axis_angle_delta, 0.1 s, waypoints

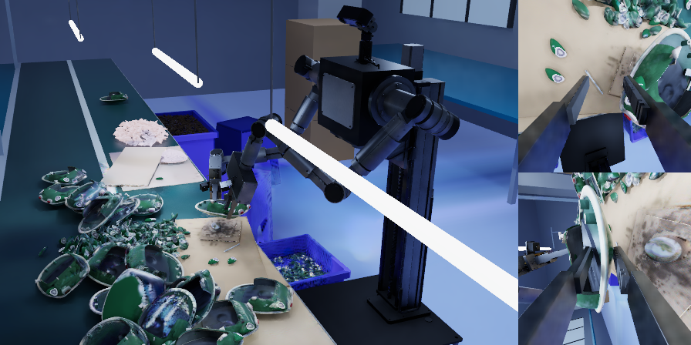R 467 -146 98, 30 92 -27, -6 -26 -96, 23. L 474 35 146, 23 -32 -92, -9 -95 30, 37. Camera 947 1614 874, -32 -88 -34, -94 34 0

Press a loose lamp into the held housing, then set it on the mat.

right position: -0.1 0.3 0.1; rotation: 0.70 0.07 -0.71 0.6; gripper: 0.0
left position: 2.3 3.2 -3.4; rotation: 0.38 0.15 0.91 20.9; gripper: 3.7
